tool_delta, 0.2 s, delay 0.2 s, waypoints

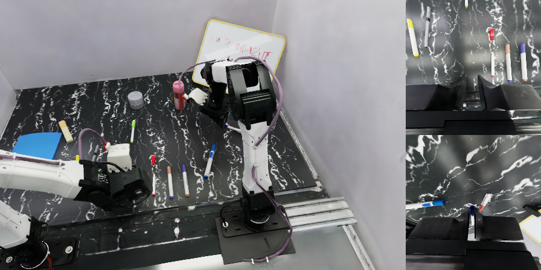R 69 721 702, -9 99 7, 37 -3 93, 10. L -224 705 416, -7 64 76, 99 -1 11, 30. Camera 765, 0 75 67, 100 0 0

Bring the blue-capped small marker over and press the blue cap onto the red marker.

R548450466498500523490 L495489507502498502501
